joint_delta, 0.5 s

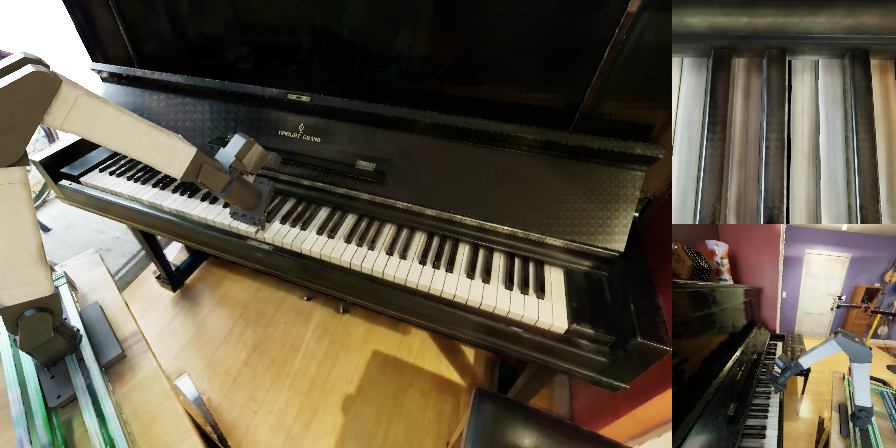R joints -1 111 60 -8 -14 -21, 409 21 5, 51 24 -83, 41 -91 -1, 0. Camera 168 -516 548, 47 54 -70, 73 -69 -4

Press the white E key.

R498489499485505503500
